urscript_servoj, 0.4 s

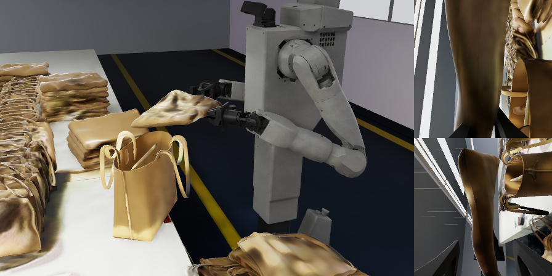R joints 46 -16 -20 148 -126 -37 -15, 314 -180 383, 75 66 6, 4 4 -100, 54. L joints -27 15 -3 -144 -65 -24 28, 387 79 380, 74 -68 0, 0 0 -100, 18. Camera 963 1703 909, -32 -88 -34, -94 34 0
servoj([0.8024, -0.2724, -0.3420, 2.5849, -2.2071, -0.6436, -0.2550]) # right
rq_move(101) # right
servoj([-0.4682, 0.2610, -0.0529, -2.5144, -1.1304, -0.4236, 0.4812]) # left
rq_move(203) # left

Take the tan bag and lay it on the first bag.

servoj([0.8689, -0.2718, -0.3920, 2.5888, -2.2107, -0.6785, -0.2190]) # right
rq_move(100) # right
servoj([-0.6660, 0.2508, 0.0890, -2.5944, -1.1391, -0.4115, 0.3916]) # left
rq_move(255) # left
